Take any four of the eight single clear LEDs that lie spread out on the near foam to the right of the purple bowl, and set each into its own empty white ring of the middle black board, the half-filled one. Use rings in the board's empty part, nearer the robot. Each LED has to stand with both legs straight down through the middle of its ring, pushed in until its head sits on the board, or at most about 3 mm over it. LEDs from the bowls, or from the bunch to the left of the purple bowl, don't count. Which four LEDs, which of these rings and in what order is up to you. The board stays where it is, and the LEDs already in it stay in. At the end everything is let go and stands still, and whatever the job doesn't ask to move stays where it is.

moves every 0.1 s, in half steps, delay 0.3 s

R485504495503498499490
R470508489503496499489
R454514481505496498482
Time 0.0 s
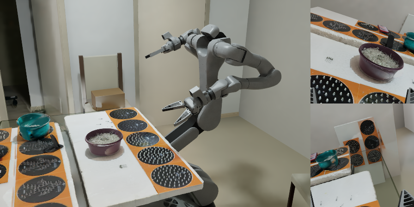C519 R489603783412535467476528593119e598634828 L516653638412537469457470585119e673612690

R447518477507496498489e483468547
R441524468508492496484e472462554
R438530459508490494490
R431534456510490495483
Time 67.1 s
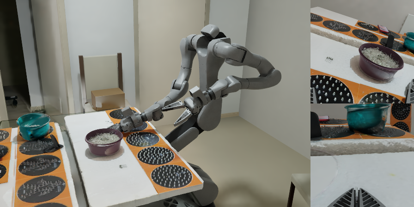C519 R422692669407530479479501598003e552648754 L516653638412537469457470585119e673612690

R500476500
R499476504
R501488504
R500498506e510498495
R500502506e510498495
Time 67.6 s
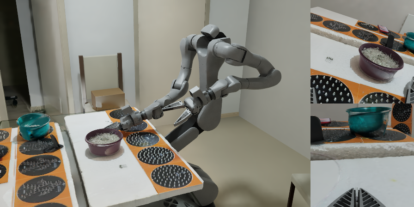C519 R422689668407530479478501598003e552648754 L516653638412537469457470585119e673612690

R505500498
hold
hold
hold
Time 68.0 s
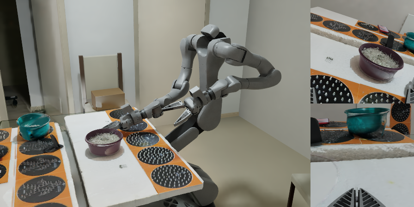C519 R422688669407531479479501598003e553648754 L516653638412537469457470585119e673612690

hold
R509488499509494503497
R518474498519486507497
R539464499541470517497
R556456499557456525497
R562464505573446533497
R559466508583438541497
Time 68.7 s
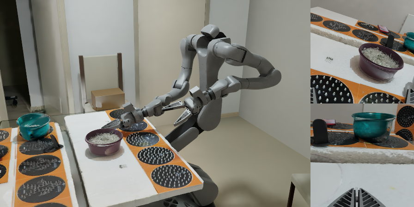C519 R425683668408529475471490595003e553650759 L516653638412537469457470585119e673612690

R544468514586436546497
R529466519582436551497
R517466519573440552497
R504462518567442552497
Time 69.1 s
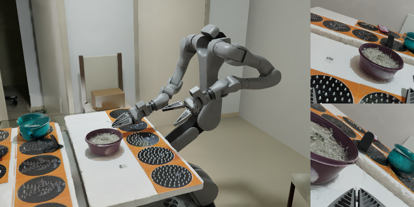C519 R442677665417527451446439558003e541652782 L516653638412537469457470585119e673612690

R500458511560442553497
R497452508555440554497
R506454502554432558497
R509456499553426559497
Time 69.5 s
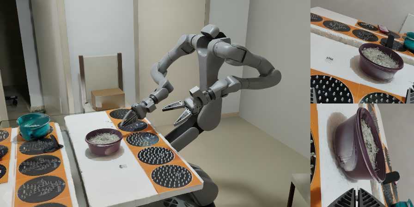C519 R453677666436534431460409492003e513635804 L516653638412537469457470585119e673612690

R513464498552422561497
R519470500552420561497
R526480505549416558497
R530484504548412556497e465398473
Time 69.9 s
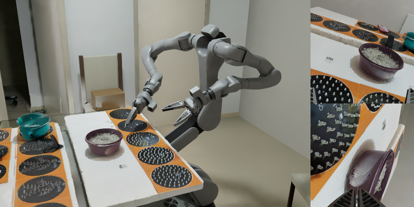C519 R460674667460544419511415448003e496607813 L516653638412537469457470585119e673612690

R538492507549410554497e461404443
R547502511550408550498
R555510513552406544498
R556514516555406541498
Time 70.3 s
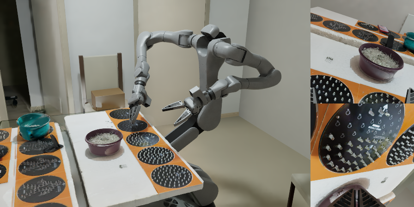C519 R468673667489562423573452451003e488584810 L516653638412537469457470585119e673612690

R553520517553416536498
R550520514548424532498
R538518507535446521498e518474385
R526516503524466515498e516492421
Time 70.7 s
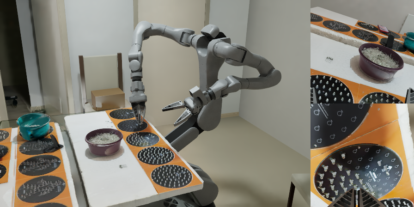C519 R480677671510586450599488499003e482567787 L516653638412537469457470585119e673612690

R515522505512484507498
R510520501504494501498
R502516501
R500514500
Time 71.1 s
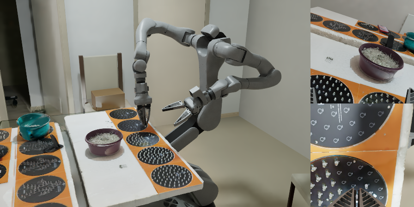C519 R487681672510596474595499531003e485560767 L516653638412537469457470585119e673612690

R498508499
R498504499
hold
hold
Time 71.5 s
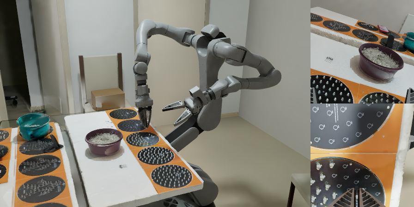C519 R488684672510596475594498533003e485562765 L516653638412537469457470585119e673612690

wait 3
R498502499
R497506501
R499508502
R500506500
R500506500
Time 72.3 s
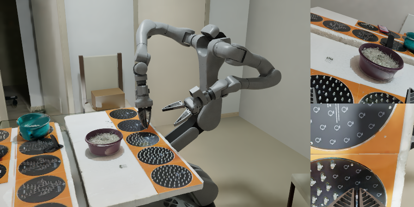C519 R487684672510596475595499533003e485562765 L516653638412537469457470585119e673612690

R500506500
R500506500
R500506500
R500504500
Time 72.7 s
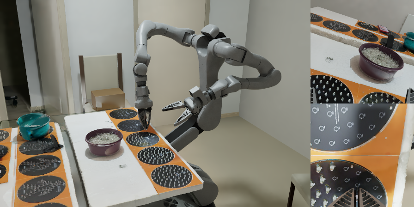C519 R487686672510596475595499533003e485563765 L516653638412537469457470585119e673612690

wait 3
R499498502
R500494500
R500490500
R501486503
R504486501
R503488499
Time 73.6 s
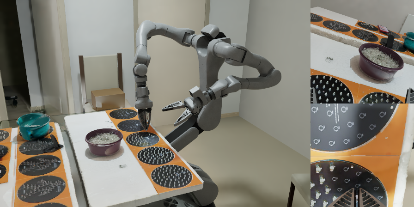C519 R487686672510596475595499533003e485563765 L516653638412537469457470585119e673612690

R504492499
R504494501
R504494501
R504494499
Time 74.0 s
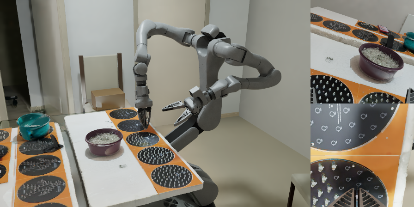C519 R487685672509596475594500533003e485562765 L516653638412537469457470585119e673612690

R504496499
R504498501
R502498501
hold
hold
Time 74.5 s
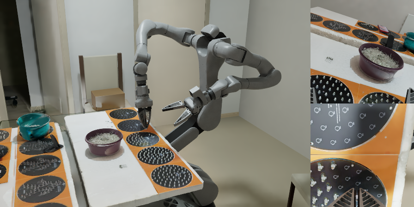C519 R487684672510596475594499533003e485562765 L516653638412537469457470585119e673612690

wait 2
R500502500
R500506500
R500508500
R500510500
R500512500
R500512500
R498512499
R496512499
R496510501
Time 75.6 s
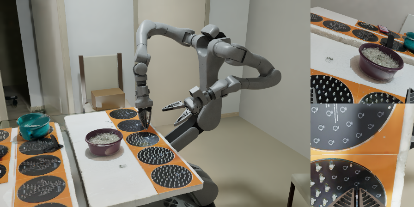C519 R488685672510596475595498532003e485563765 L516653638412537469457470585119e673612690

R496508501
R496506501
R496506501
R496506501
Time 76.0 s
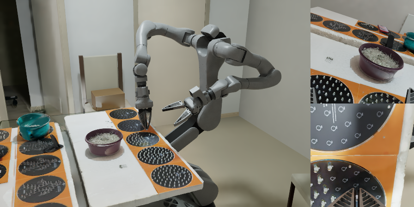C519 R488686672511596475595498532003e485563765 L516653638412537469457470585119e673612690

R498504499
hold
hold
hold
hold
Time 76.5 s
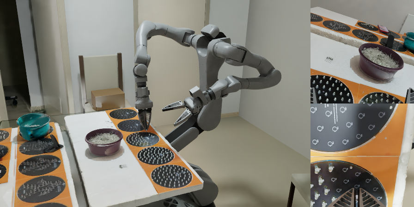C519 R488687672510596475595499533003e485564764 L516653638412537469457470585119e673612690

R500504500
R500506500
R500510500504500501498
R500512500508500503498
R499514502512500502498
R500514500516500504498
R501514503515502505498
R501512503515502505498
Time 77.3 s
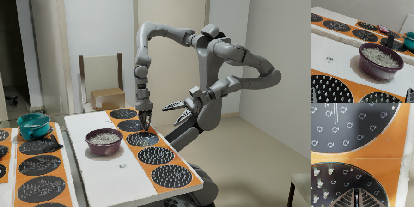C519 R487689672509597478594499533003e486565761 L516653638412537469457470585119e673612690

R501508503511500504498
R501506503508500503498
R501504504504500501514
R501502504502500501513
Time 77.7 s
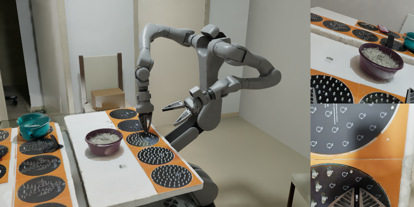C519 R487691672506599487595499532003e489566753 L516653638412537469457470585119e673612690

R501502503500500500511
hold
hold
hold
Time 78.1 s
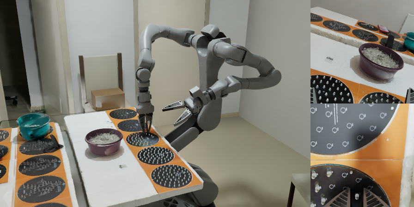C519 R487692672505599489595499533014e490567750 L516653638412537469457470585119e673612690

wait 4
R500486500
R500474500
R503450497492500497500
R508434496486500493500
R506428489476502491500
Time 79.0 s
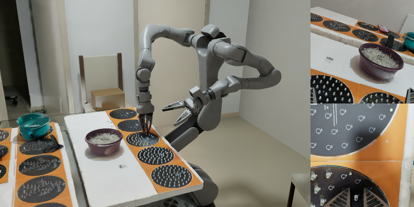C519 R487691672504599489594499533015e489566752 L516653638412537469457470585119e673612690

R511430483470502489500
R512446485472502490500
R507458486476502491500
R501476490486500497500
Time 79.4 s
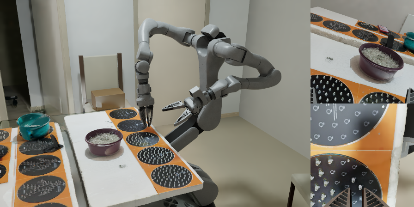C519 R490680671509597478594498533015e486560761 L516653638412537469457470585119e673612690

R496488494
R498494495
R498494495
R498494495
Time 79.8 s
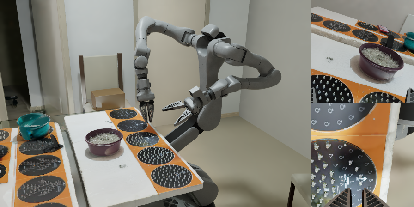C519 R492674670514593466595498533015e484558773 L516653638412537469457470585119e673612690

R499496497
hold
hold
hold
hold
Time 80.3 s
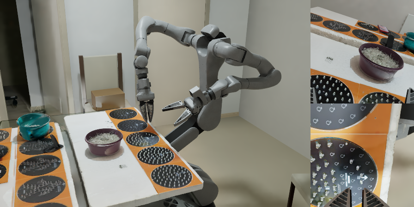C519 R491673669513593466594498533015e484558773 L516653638412537469457470585119e673612690

hold
hold
hold
hold
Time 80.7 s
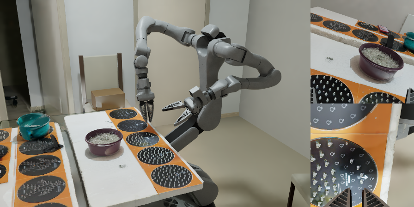C519 R491673669513593466594499533015e484558773 L516653638412537469457470585119e673612690

hold
hold
hold
hold
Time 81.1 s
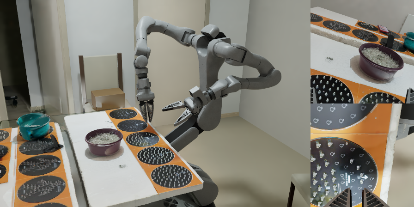C519 R491673669513593466594499533015e484558773 L516653638412537469457470585119e673612690

hold
hold
hold
hold
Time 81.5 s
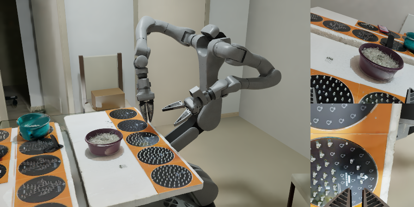C519 R491673669513593466594499533015e484558773 L516653638412537469457470585119e673612690

done
